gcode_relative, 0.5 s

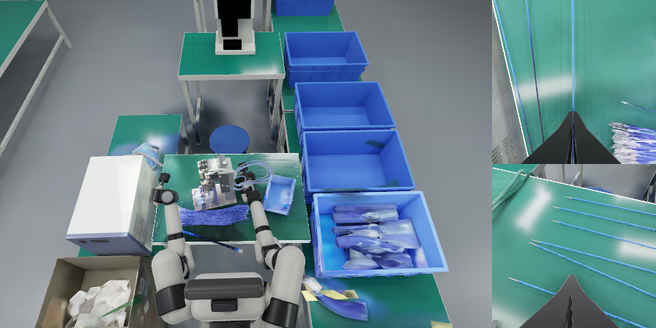R 635 -40 14, 79 29 -54, 34 -94 -1, 0. L 493 323 49, 36 -8 -93, -19 -98 2, 1. Camera -90 -46 1288, 53 -2 -85, -3 -100 0

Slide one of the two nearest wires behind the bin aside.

T1 G91 G1 X-4.7 Y-6.0 Z-10.9 A-0.8 B0.7 C-1.4 S0.0
T2 G91 G1 X0.0 Y0.0 Z0.0 A0.0 B0.0 C0.0 S0.0
